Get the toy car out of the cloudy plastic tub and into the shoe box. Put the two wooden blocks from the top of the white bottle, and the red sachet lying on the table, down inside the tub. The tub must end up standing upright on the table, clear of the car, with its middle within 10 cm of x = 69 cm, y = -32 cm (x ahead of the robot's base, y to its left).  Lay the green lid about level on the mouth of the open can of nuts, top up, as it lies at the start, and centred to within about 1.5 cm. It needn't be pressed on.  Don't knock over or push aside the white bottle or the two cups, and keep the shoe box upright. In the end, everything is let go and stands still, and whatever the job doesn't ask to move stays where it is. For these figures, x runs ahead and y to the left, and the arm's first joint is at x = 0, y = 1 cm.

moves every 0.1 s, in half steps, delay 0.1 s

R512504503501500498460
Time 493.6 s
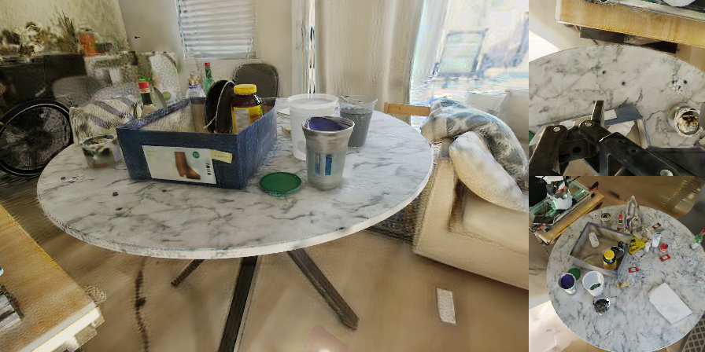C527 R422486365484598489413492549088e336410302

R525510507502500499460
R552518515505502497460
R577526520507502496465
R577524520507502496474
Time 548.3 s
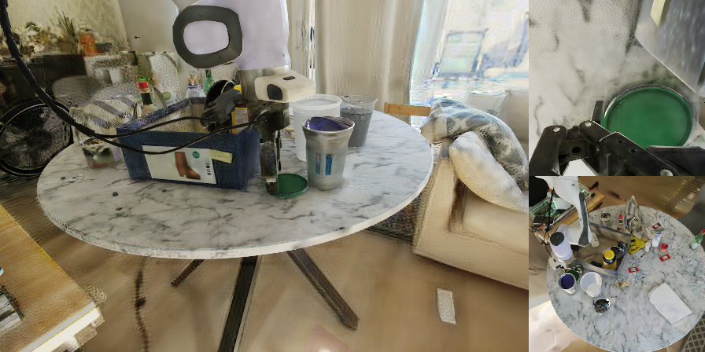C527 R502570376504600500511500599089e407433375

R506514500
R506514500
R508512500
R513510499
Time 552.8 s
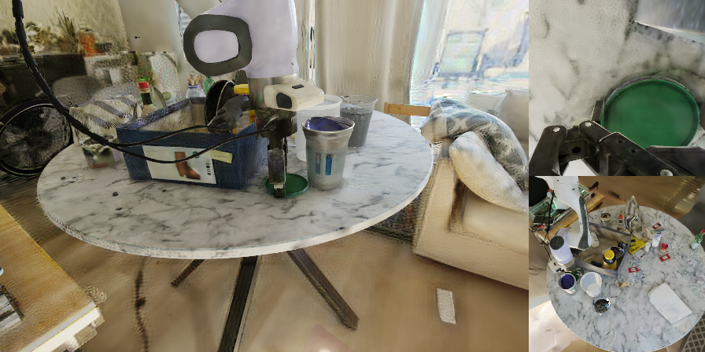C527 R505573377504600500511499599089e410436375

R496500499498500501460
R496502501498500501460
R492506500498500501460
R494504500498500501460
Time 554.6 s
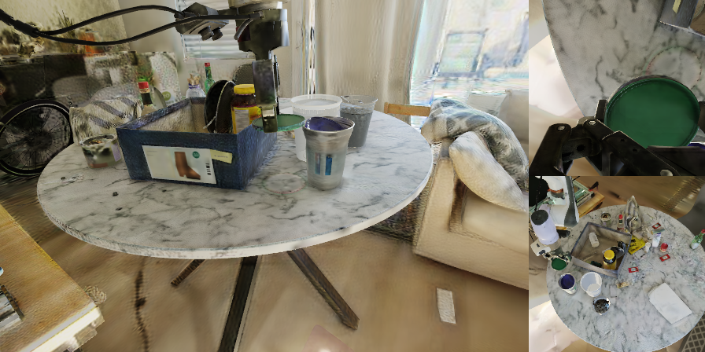C527 R501535365507600496509503600084e392414360

R351454509510508509490
R377478512510506509490
R380490523509506506490
R381498529507506506490
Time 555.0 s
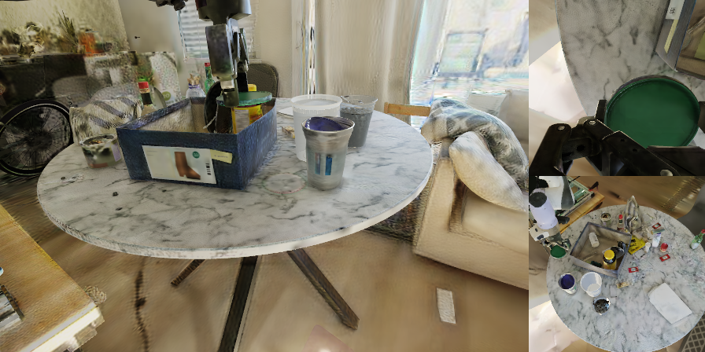C527 R488526365506600497511503599084e381405344

R375502538507508504490
R393504538507506504490
R393504545510506503490
R394504549508506502490
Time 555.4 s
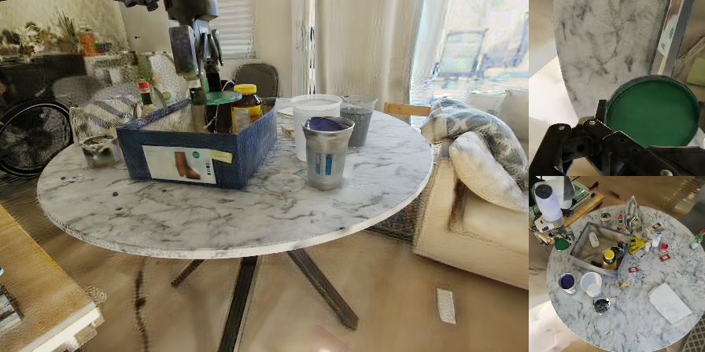C527 R476526368504600497514503599084e376403333

R389506554506506502490
R408506544506506502490
R410506545506506502490
R410506545504506501490
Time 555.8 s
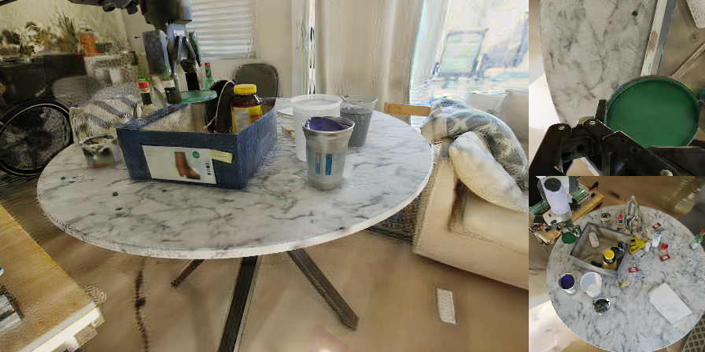C527 R464527376504600498515502599084e372402327

R404508552504508501490
R417506541504506501490
R417506543504506501490
R416506544502506499490
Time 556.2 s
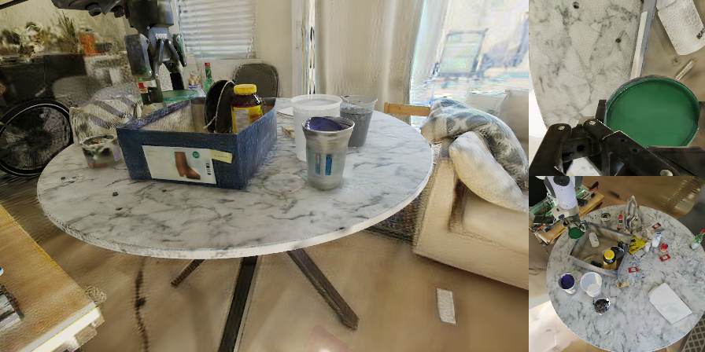C527 R455527384503600498517501598084e369402325

R408506553502506499490
R421506542502506499490
R419508543502506499490
R418508547504506499490
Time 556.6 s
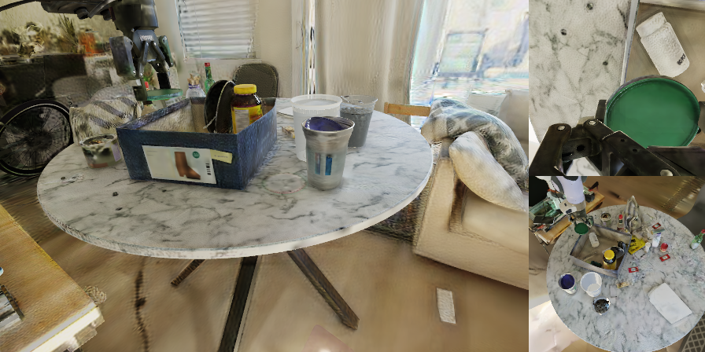C527 R446528391503600498519501598084e367402324

R409510557504506499490
R422508546504506501490
R418510547504506501490
R413512548504508501490
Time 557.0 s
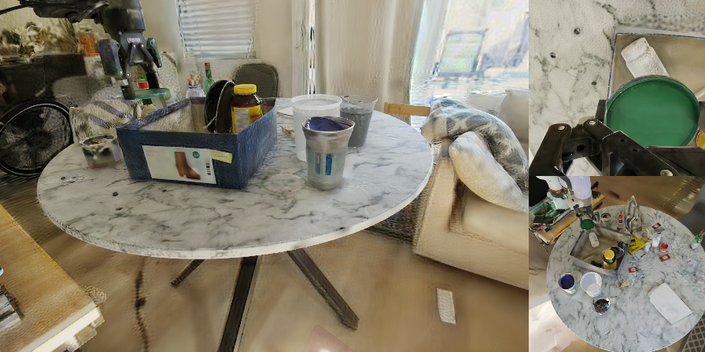C527 R437529398504600498521502598084e366401325

R403514555504508501490
R416512544504506501490
R413518542503508503490
R411524539505508503490
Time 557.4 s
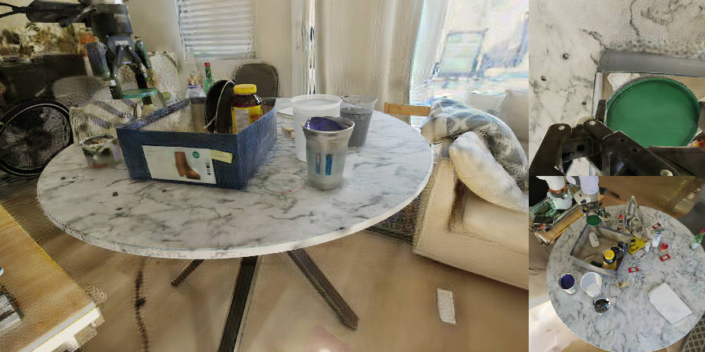C527 R428530406505600497522502597084e365401326

R405530541503510503490
R419528533503508503490
R426536524501508502490
R434540516501508502490
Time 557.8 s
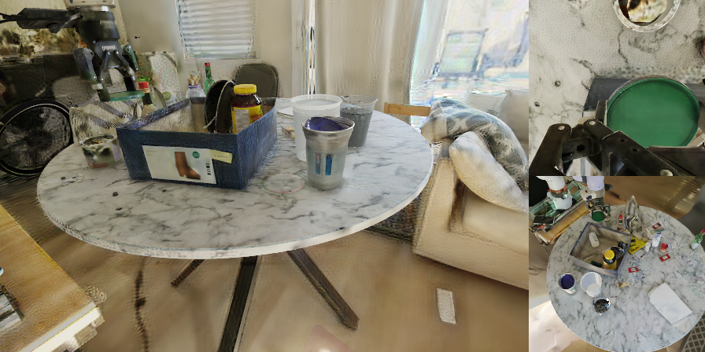C527 R418532412504600498524501597084e365401328

R440542509501510502490
R442540508501508502490
R449534505502508501490
R453528504502508501490
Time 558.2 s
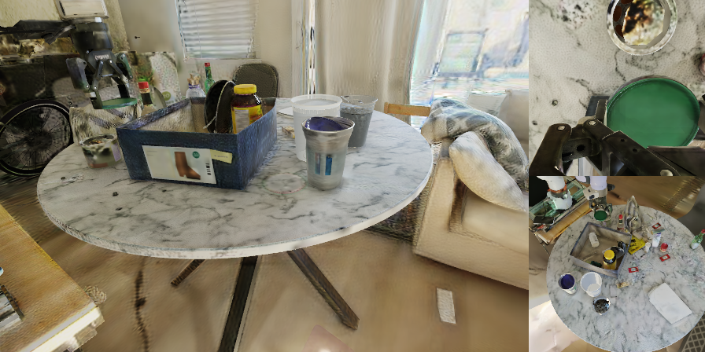C527 R412536414504600498527501596084e365401331

R461526500502508501490
R468526498501506502490
R470526496501506502490
R472528497501506502490
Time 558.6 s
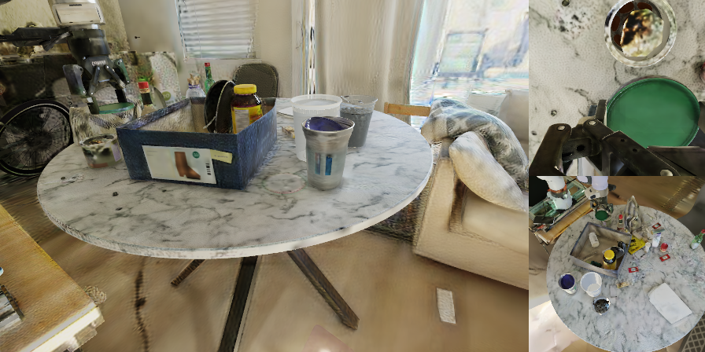C527 R410539415504600498528501596084e365401333

R470528496501506502490
R472524497501506502490
R472518495501506502490
R474512495
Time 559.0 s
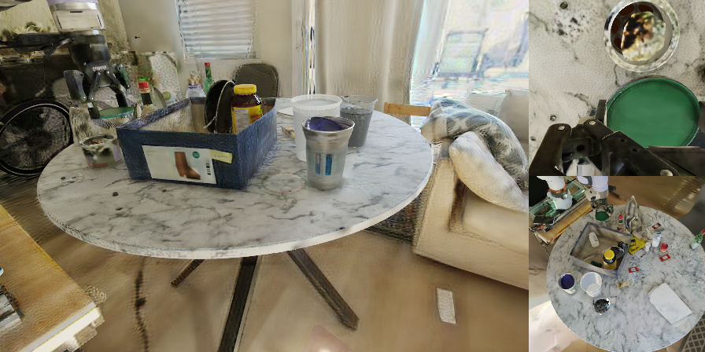C527 R409541415504600498529501596084e365401336

R474508495
R474508495
R474508495
R478506496
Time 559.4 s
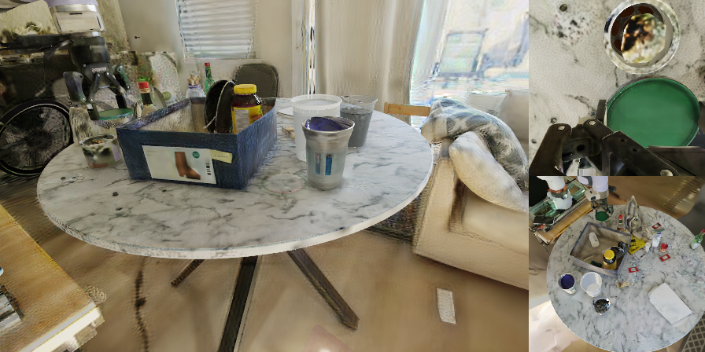C527 R408542415504600498530501595084e366401336

R485502496
R495498497
R499496498
R502494499
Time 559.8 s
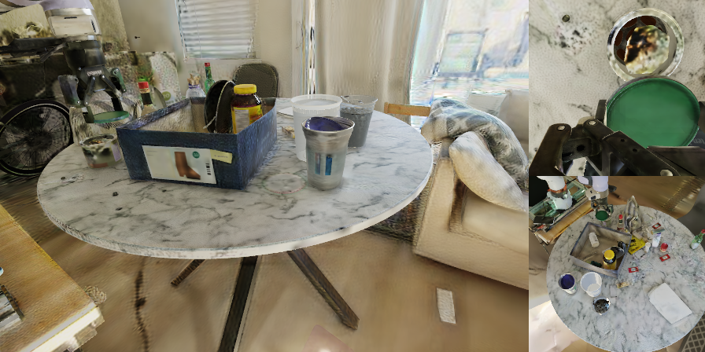C527 R406543415503600498531501595084e365401336

R502494499
hold
hold
hold
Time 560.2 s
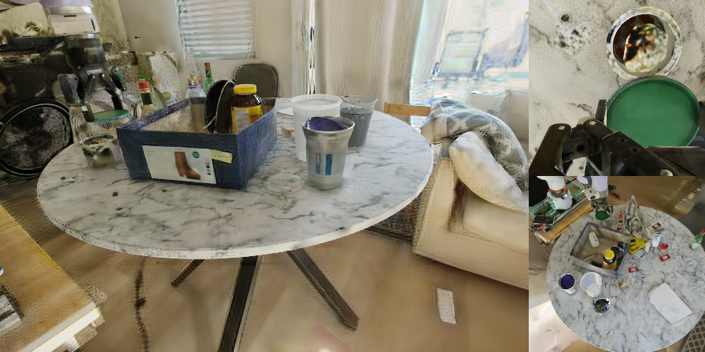C527 R406543415503600499532500595084e365401335

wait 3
R496502501
R491504502
R478506505
R467508508
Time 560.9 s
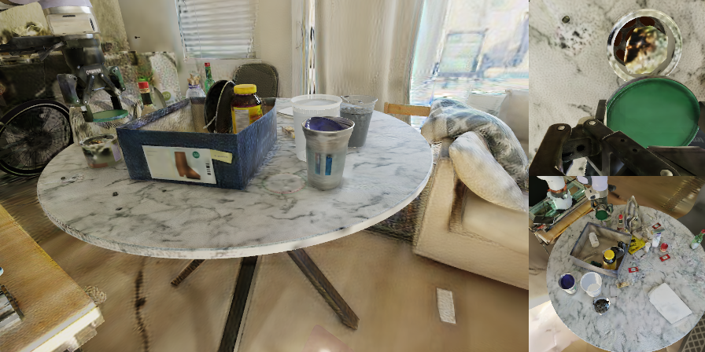C527 R405543415503600499531500595084e365401335

R449514514
R435518520
R437530521
R446540519501500498490
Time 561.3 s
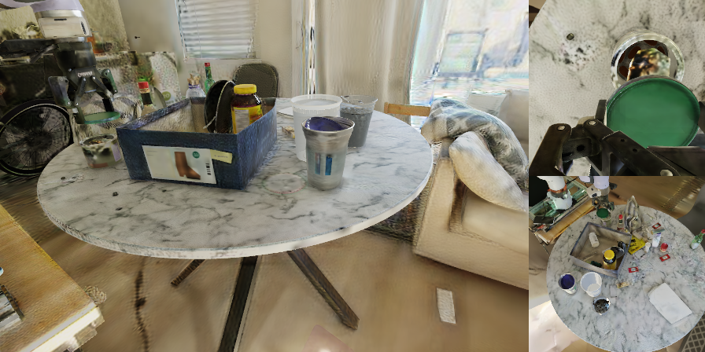C527 R398544416503600499530501595084e365401336

R461544515
R479548511
R491546510
R497542510
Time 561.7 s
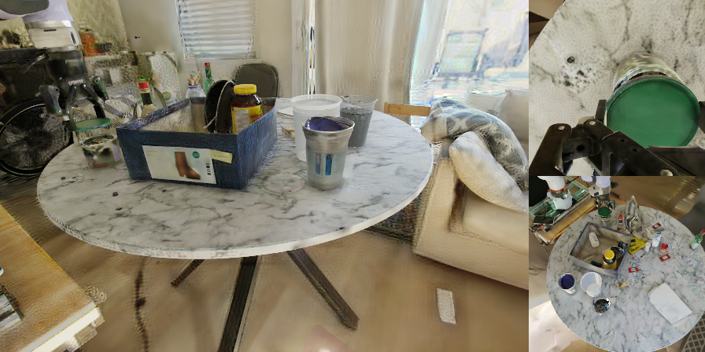C527 R392549418503600499529500596084e364401339

R500536508
R498528508
R497526510
R497526510
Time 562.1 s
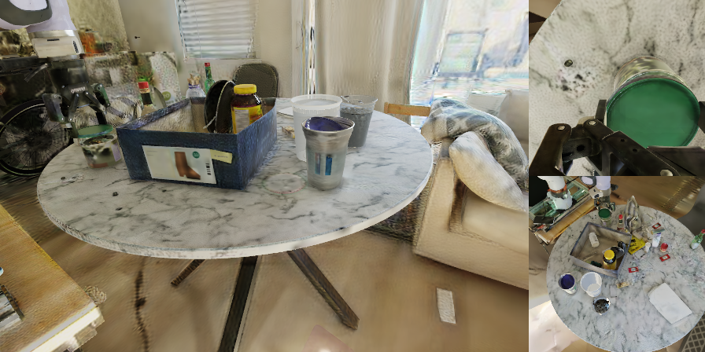C527 R392552417503600499529500596084e365402344

R497524510
R497524510
R497522510
R497518510
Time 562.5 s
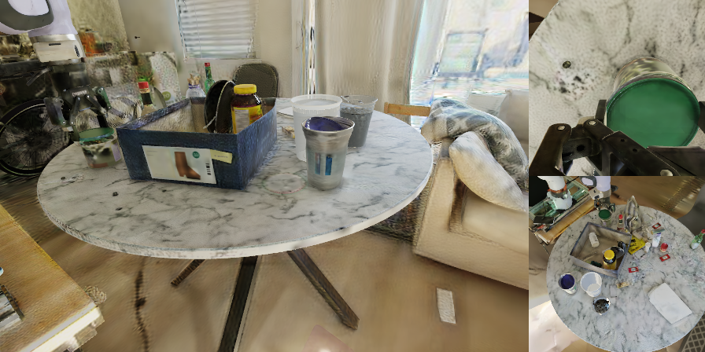C527 R392554417503600499529500596084e365402346

R497516510
R497512510
R497512510
R497510510
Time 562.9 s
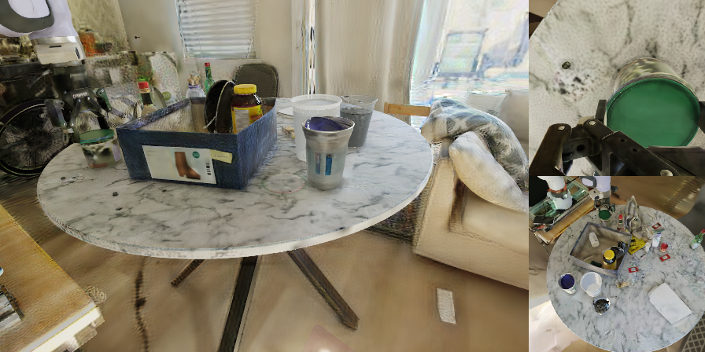C527 R392555417503600499529500596084e366402347

R497510510
R499510510
R502508509
R504504507
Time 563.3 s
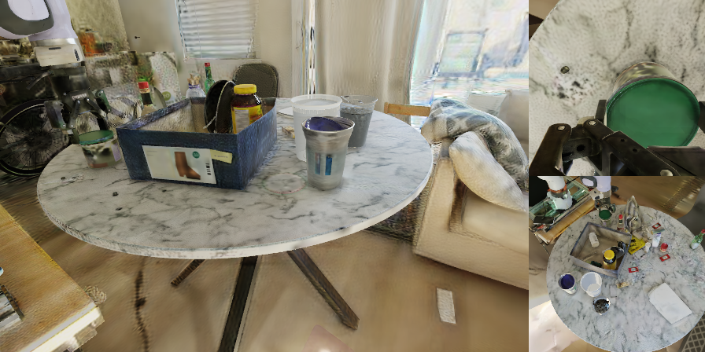C527 R391556418503600499530500596084e366403348

R507500504
R508498502
R506498500
hold
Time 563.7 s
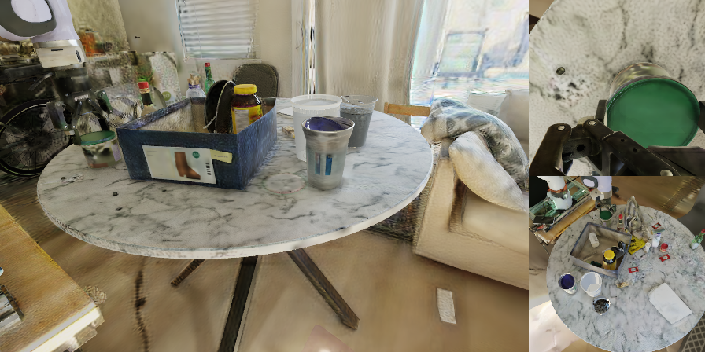C527 R392557419503600499530500595084e366403350

hold
hold
hold
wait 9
R499498498500500500514
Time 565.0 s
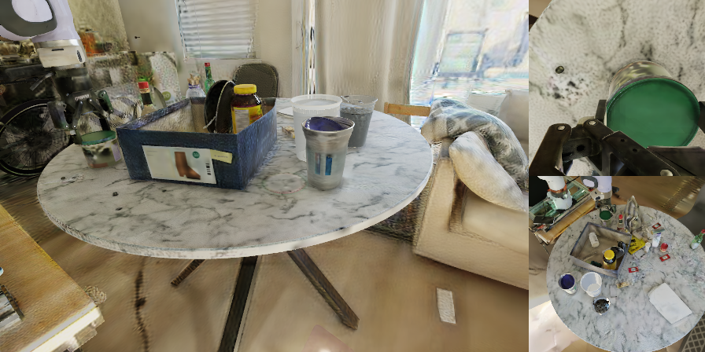C527 R392557419504600499531500595084e366403350

R499498498500500500505
R499498498500500500505
hold
hold
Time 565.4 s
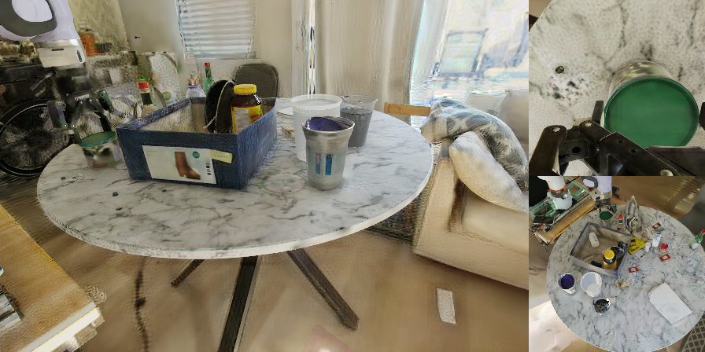C527 R392557419504600499531500595089e366403350

hold
hold
hold
hold
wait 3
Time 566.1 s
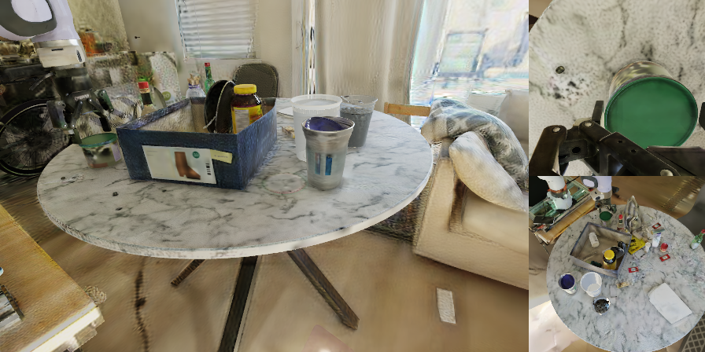C527 R392557419504600499531500595089e366403350

R500486500
R500474500
R502444515501506502500
R507418531502510507500
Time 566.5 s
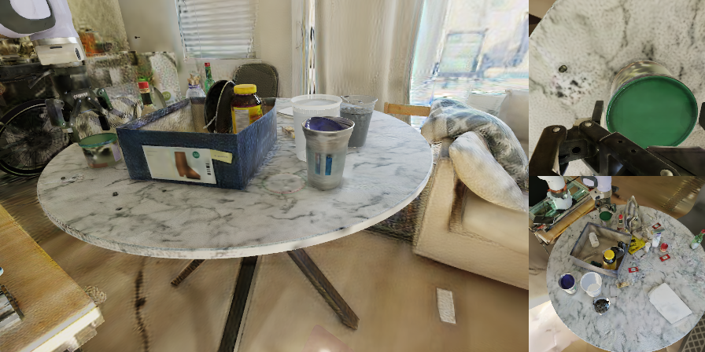C527 R392555418503600498530501595089e365402347

R518402565505518512500
R527398596508524517500
R533414606508524517500
R537436605506522516500
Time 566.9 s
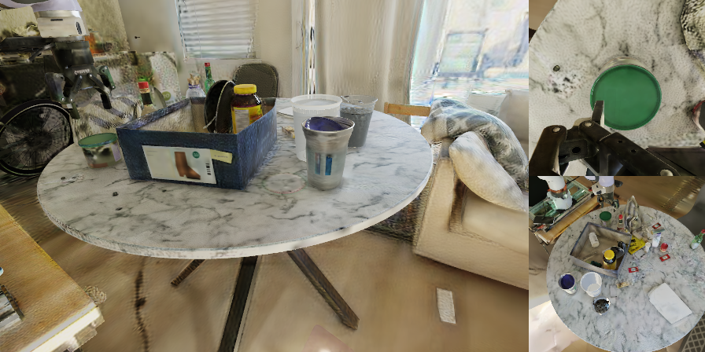C527 R394541426499600501539499592089e364401340

R537454598504520516500
R541466595504520516500
R545472596504522517500
R551474598504522517500
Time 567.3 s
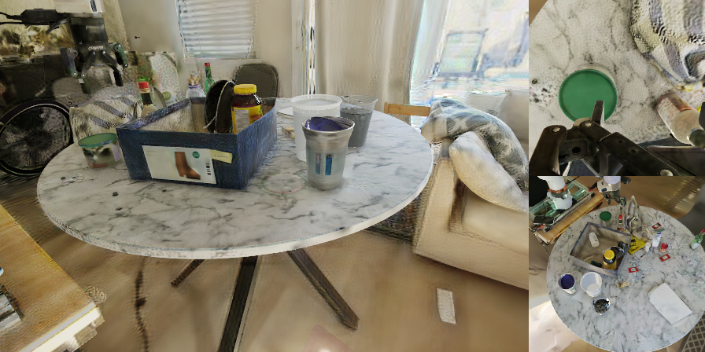C527 R398530438492599507549498587089e365401341

R555476599506522516500
R559476600506524516500
R559478598508524517500
R546490576505518514500
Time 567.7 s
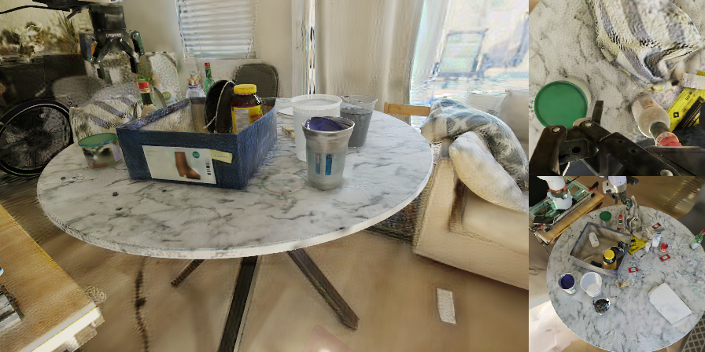C527 R405524449486598513559498581089e367403347

R549492575505518512500
R552490579507520514500
R560486588509524515500
R569484594511526515500
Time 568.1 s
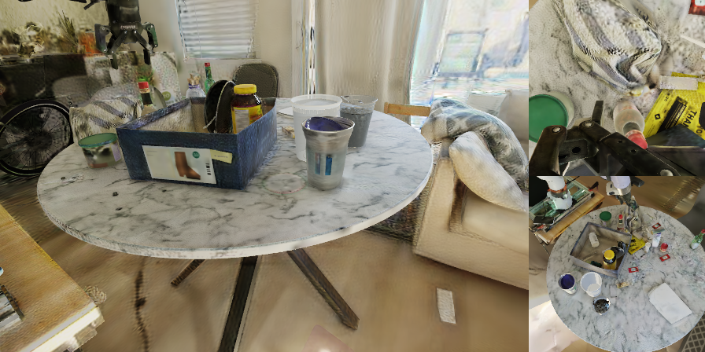C527 R411519458481596519567499574089e369404353

R574486598512526516500
R575490600512526516500
R557502577508518510500
R556508579508518510500
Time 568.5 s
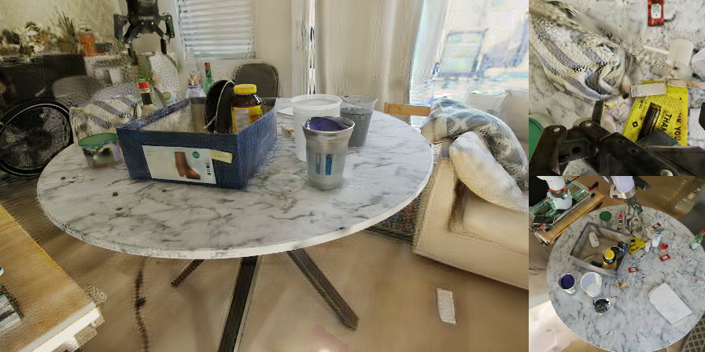C527 R420513468478593528576499564089e371406358

R557508585510520511500
R566506596512524511500
R573510601513526512500
R574516606513526512500
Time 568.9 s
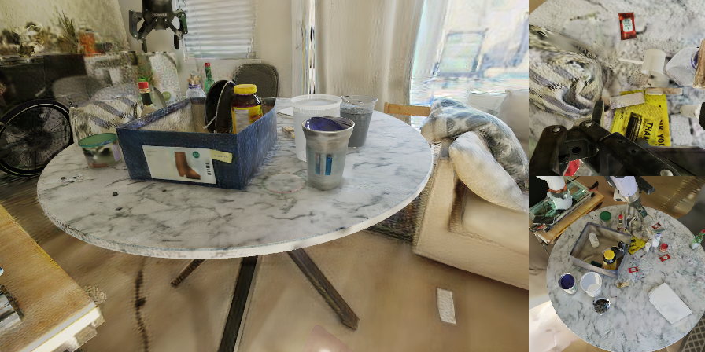C527 R427511477477590536582499557089e374409364

R570520605512526511500
R554524586508520508500
R545532582506518508500
R538536576506518508500
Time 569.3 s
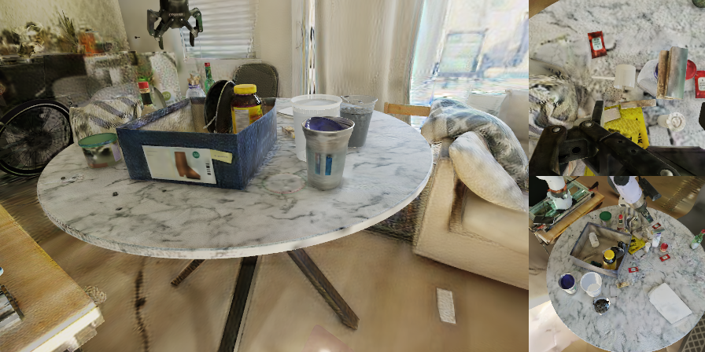C527 R435510487477587544587498549089e378413371

R537538574506518508500
R536538567505518505500
R533536562505516503500
R531534556503516503500
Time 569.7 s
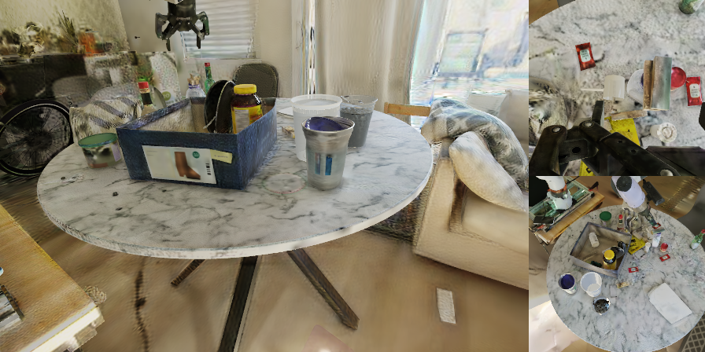C527 R438512492476585548590500545089e380417375

R526536550503516503500
R523540545503514503500
R522542543506514502500
R522544541506514502500
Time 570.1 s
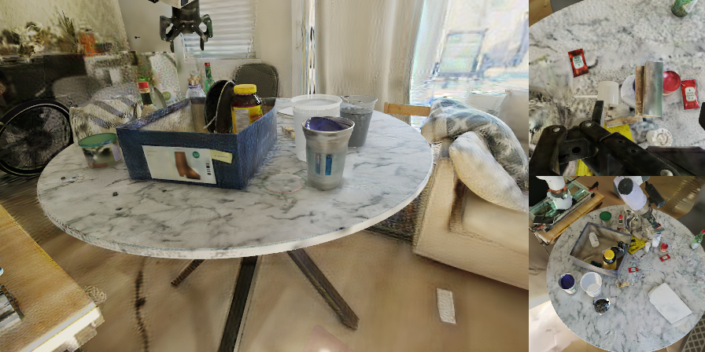C527 R439513496477583550591500542089e381419378

R520542536504512501500
R519536532502510501500
R517530529502508499500
R517526529502508499500
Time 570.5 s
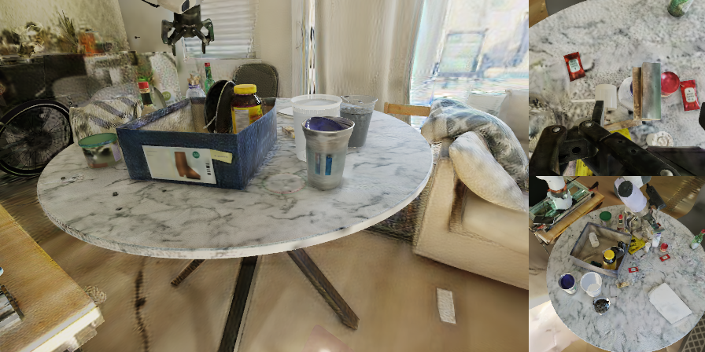C527 R440515497477583551592501539089e382420379

R517526529502508499500
R515526529502508499500
R512526524500506500500
R510522517
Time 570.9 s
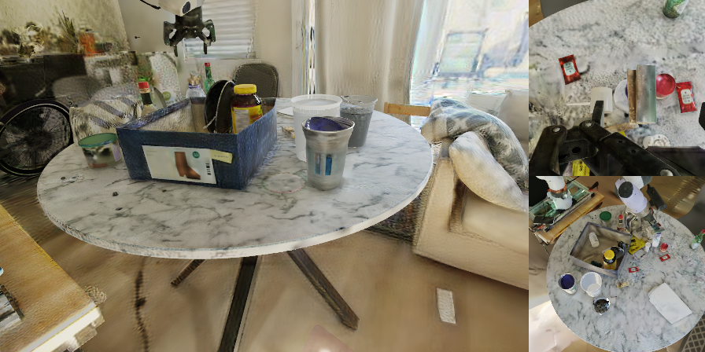C527 R441516499479582553593500538089e382421380

R508512510
R505500505
R500494500
R499492498
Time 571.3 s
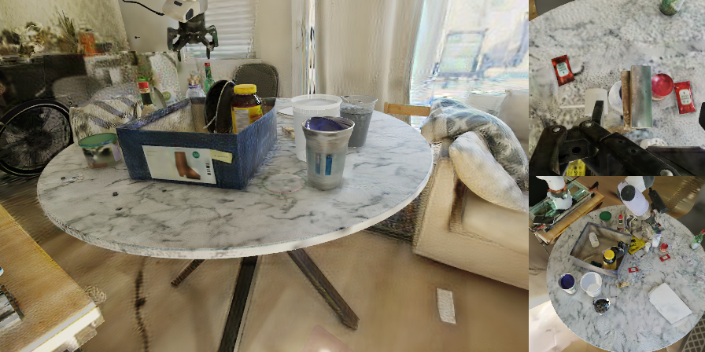C527 R442519501479583553593500536089e383423383

R497494495
R496496493
R496498493
R496498493
R496498493
R496498493
R496498493
R496498493
R496500493
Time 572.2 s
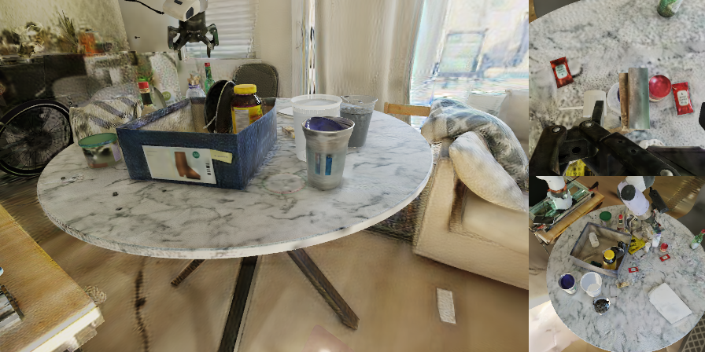C527 R443519501480582553593500536089e383423383

R496500493
R496502493
R495502495
R497500497
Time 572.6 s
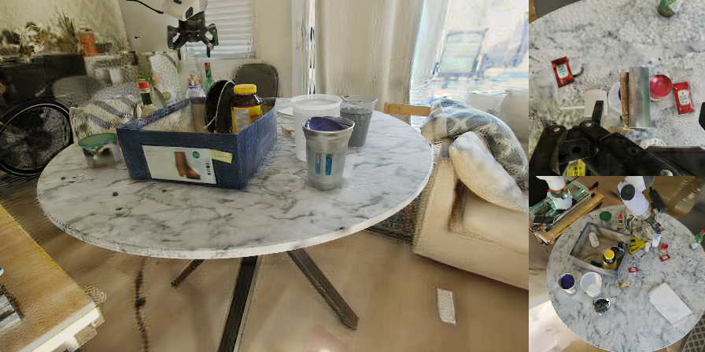C527 R443518501479582553593500536089e383423382

hold
hold
hold
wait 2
R501506498501500498482
